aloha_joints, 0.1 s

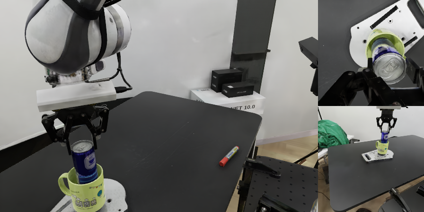R joints 8 11 -6 -131 1 142 44, 527 21 214, -2 0 -100, 67 74 -2, 52. Camera 155 371 540, 40 -82 -42, -90 -44 0
[0.140, 0.197, -0.098, -2.287, 0.010, 2.477, 0.773, 0.60]

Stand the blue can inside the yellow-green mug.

[0.133, 0.273, -0.090, -2.305, 0.028, 2.588, 0.750, 0.13]
